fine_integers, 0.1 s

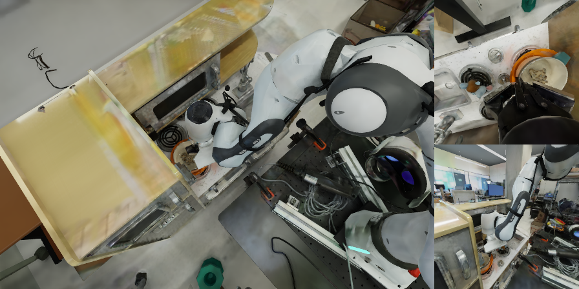R 565 198 76, 2 2 -100, 22 97 2, 5. Camera 306 333 973, 25 -20 -95, -63 -78 0
56473,19791,7561,3490,31073,323,546

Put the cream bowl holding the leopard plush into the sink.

56304,19600,10363,3496,31092,313,0
